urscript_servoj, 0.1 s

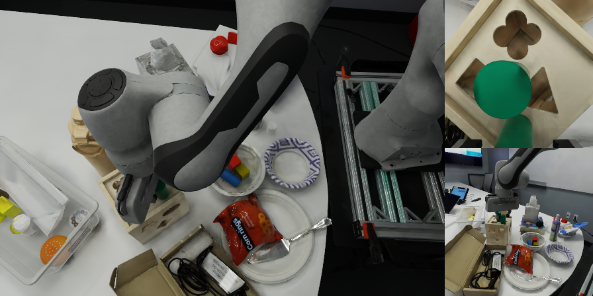R joints 6 25 13 -116 1 138 71, 553 206 180, -8 8 -99, -15 -99 -7, 49. Camera 410 420 777, 2 -45 -89, -100 -5 1
servoj([0.1077, 0.4373, 0.2350, -2.0319, 0.0105, 2.4133, 1.2437])
rq_move(95)

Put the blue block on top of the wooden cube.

servoj([0.0907, 0.3807, 0.2493, -2.0299, 0.0365, 2.3437, 1.2192])
rq_move(97)
